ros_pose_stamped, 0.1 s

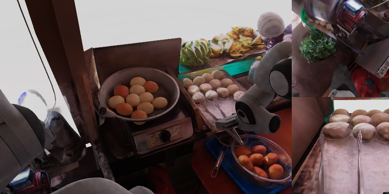R 507 -276 76, 75 21 -62, 25 -97 -3, 77. L 154 512 408, 0 -1 -100, 75 -66 0, 78. Camera -242 279 983, 72 -15 -67, -20 -98 0
right_pose: {position: {x: 0.5066, y: -0.2760, z: 0.0760}, orientation: {x: -0.895, y: -0.106, z: -0.429, w: 0.066}}
right_gripper: {position: 0.0771}
left_pose: {position: {x: 0.1541, y: 0.5120, z: 0.4076}, orientation: {x: 0.911, y: 0.413, z: -0.001, w: 0.003}}
left_gripper: {position: 0.0780}

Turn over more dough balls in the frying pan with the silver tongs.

right_pose: {position: {x: 0.5131, y: -0.2742, z: 0.0687}, orientation: {x: -0.892, y: -0.111, z: -0.433, w: 0.062}}
right_gripper: {position: 0.0780}
left_pose: {position: {x: 0.1541, y: 0.5121, z: 0.4076}, orientation: {x: 0.911, y: 0.413, z: -0.001, w: 0.003}}
